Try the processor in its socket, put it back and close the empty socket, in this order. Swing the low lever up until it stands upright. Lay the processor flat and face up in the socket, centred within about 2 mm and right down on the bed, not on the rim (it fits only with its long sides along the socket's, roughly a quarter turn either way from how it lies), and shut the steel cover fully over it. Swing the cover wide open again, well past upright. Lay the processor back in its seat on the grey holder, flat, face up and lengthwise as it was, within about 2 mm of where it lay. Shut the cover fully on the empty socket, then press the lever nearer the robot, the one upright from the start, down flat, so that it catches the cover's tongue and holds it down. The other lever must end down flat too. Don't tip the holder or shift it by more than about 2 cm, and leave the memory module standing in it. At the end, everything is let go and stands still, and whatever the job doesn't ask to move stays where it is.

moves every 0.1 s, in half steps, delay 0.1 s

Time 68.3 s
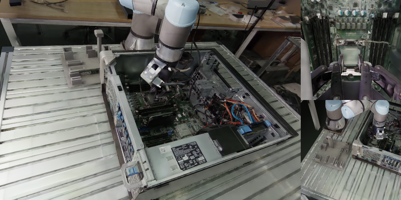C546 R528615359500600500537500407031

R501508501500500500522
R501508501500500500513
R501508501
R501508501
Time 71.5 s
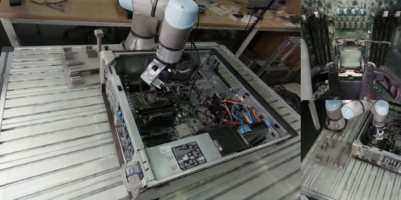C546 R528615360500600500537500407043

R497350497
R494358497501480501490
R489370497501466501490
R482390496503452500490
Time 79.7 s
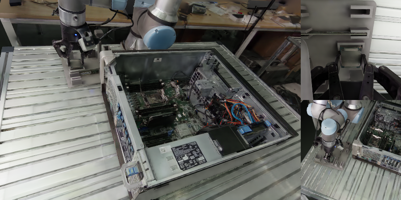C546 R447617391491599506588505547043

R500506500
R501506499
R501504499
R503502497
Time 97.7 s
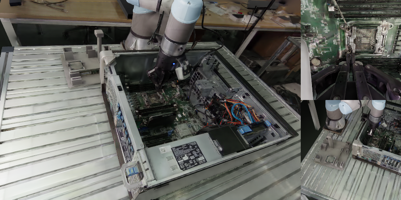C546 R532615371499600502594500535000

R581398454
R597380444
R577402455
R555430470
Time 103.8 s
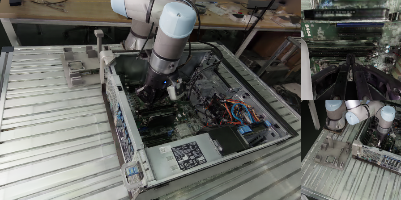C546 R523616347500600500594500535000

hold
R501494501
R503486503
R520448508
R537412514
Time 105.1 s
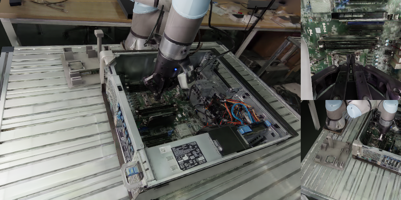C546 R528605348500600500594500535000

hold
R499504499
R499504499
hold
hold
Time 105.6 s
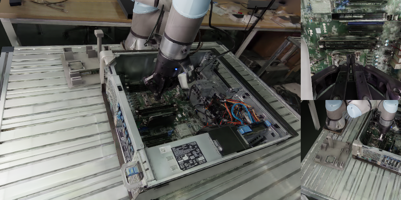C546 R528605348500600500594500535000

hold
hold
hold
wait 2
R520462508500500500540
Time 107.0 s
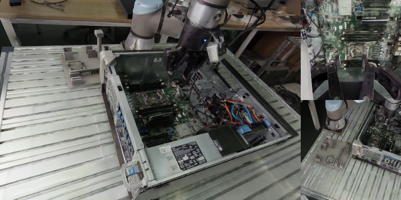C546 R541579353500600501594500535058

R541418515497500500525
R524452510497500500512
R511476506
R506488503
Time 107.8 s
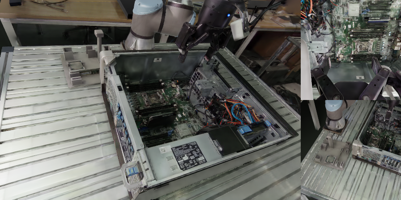C546 R547569355500600500594500535083

hold
hold
hold
hold
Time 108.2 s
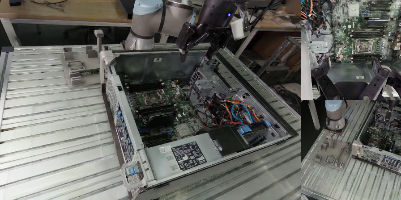C546 R547569355500600499594500535083

hold
hold
hold
hold
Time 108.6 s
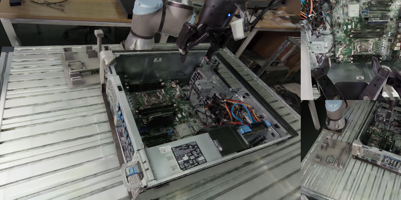C546 R547569355500600499594500535083

hold
hold
hold
hold
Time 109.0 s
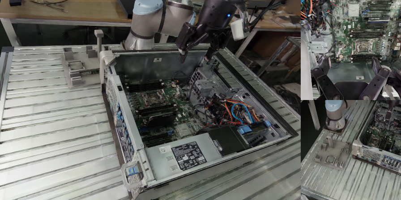C546 R547569355500600499594500535083

done
